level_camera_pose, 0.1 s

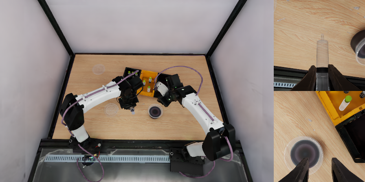R 145 810 402, -35 89 29, 65 0 76, 30. L -30 828 356, 16 98 -6, 93 -13 34, 15. Camera 968, 0 87 49, 100 0 0
R536702351465589529565500576030 L492707339516598494593487534015

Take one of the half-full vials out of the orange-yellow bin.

R530704361464589529559497581029 L482706343511598513596486523000
